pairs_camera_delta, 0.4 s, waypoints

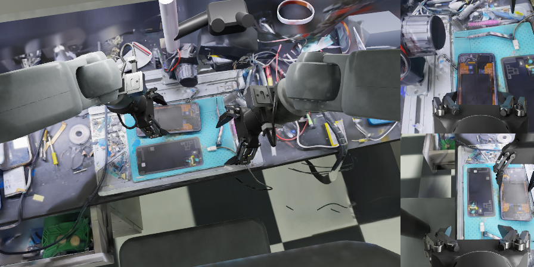R 49 26 908, -46 38 80, -19 -93 33, 89. L -85 -37 1007, 42 21 88, 11 96 -27, 77. Camera 958, 0 -33 -94

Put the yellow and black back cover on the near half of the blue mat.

R: position x=+0 y=+0 z=+0 rotation rx=+0.4 ry=+0.4 rz=+0.0 grip=+1 | L: position x=-4 y=+0 z=-6 rotation rx=-0.2 ry=-0.1 rz=+0.0 grip=+12
